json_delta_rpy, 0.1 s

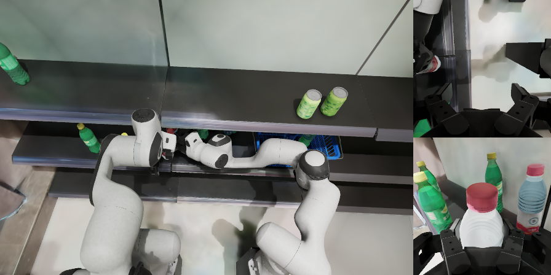R 521 238 187, 52 78 -35, 78 -60 -16, 58. L 324 251 303, -1 0 -100, -100 -1 1, 85. Camera -137 47 1250, 54 1 -84, 5 -100 2

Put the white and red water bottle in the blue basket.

{"right": {"position": {"x": -0.1, "y": 0.5, "z": -0.1}, "grip": 0.22}}
